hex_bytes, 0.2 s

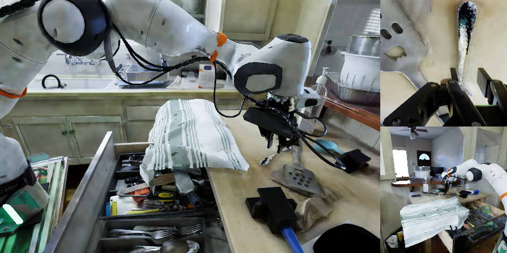R 297 333 524, 19 96 18, -65 -1 76, 32. Camera 370, 2 45 89, 100 -4 0

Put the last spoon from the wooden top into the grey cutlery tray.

80D7F683F800800800A27
